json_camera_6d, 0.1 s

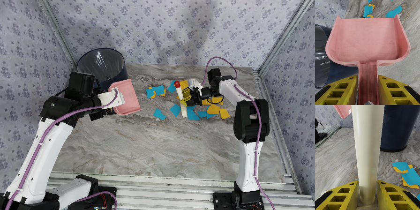R 118 -31 909, -95 21 22, -6 -83 56, 23. L -195 -9 722, 20 -8 98, 32 95 1, 25. Camera 884, -1 -55 -84
{"right": {"position": [0.118, -0.031, 0.909], "rotation": [-0.302, -0.521, -0.798, -0.057, -0.826, 0.561], "gripper": 0.023}, "left": {"position": [-0.195, -0.009, 0.722], "rotation": [0.925, -0.311, -0.217, 0.320, 0.947, 0.008], "gripper": 0.025}}

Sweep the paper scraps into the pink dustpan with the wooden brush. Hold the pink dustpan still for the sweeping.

{"right": {"position": [0.118, -0.031, 0.909], "rotation": [-0.302, -0.519, -0.800, -0.058, -0.827, 0.559], "gripper": 0.000}, "left": {"position": [-0.181, -0.001, 0.737], "rotation": [0.867, -0.365, -0.338, 0.371, 0.927, -0.050], "gripper": 0.000}}
